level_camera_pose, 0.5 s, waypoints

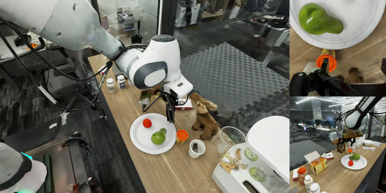R 120 526 399, 18 98 -6, 16 3 99, 82. Camera 644, 0 72 69, 100 0 0
R530632350518598494516503599082

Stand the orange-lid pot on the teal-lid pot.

R541640335520598495522500597083
